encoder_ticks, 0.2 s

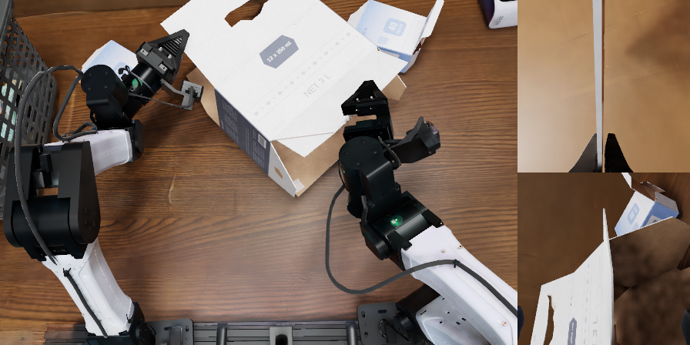R joints 28 61 28 9 40 84, 335 -200 207, 93 -24 -28, -34 -27 -90, 100. L joints -2 120 60 63 40 109, 526 122 199, 74 -67 5, 28 23 -93, 2. Camera 9 -30 870, 33 4 -94, -7 -99 -7
2363,2743,2368,2147,2504,3005,100,2027,3409,2736,2760,2507,3286,2

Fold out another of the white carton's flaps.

2339,2767,2354,2182,2473,2995,60,2024,3409,2732,2767,2504,3287,0
